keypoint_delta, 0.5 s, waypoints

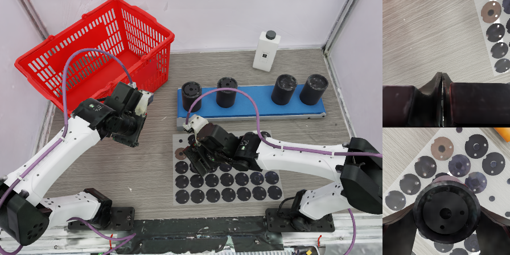R 22 842 373, -47 76 45, 70 1 72, 72. L -186 775 400, 15 91 38, 93 0 -36, 0. Camera 945, -2 87 50, 100 2 0

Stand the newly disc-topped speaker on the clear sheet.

R506522492517508510506505491 L501500500498500499498500499
